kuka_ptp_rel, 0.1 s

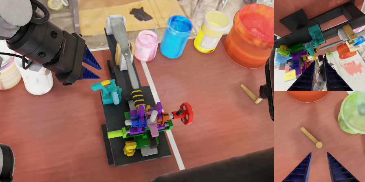R joints -26 -78 54 -87 -45 36 -21, 374 -512 68, 44 -23 -87, -47 -88 0, 39. L joints -54 44 -17 -75 90 92 -5, 444 107 288, 0 -62 -78, 92 -31 24, 24. Camera 38 198 856, 49 -26 -83, -28 -95 14

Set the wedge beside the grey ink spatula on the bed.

R: PTP_REL {A1 0.10, A2 -0.10, A3 -0.05, A4 -0.15, A5 -0.11, A6 -0.06, A7 0.13}
R: GRIP(40.3)
L: PTP_REL {A1 1.90, A2 -0.03, A3 1.65, A4 2.54, A5 2.39, A6 0.17, A7 -0.43}
L: GRIP(23.6)
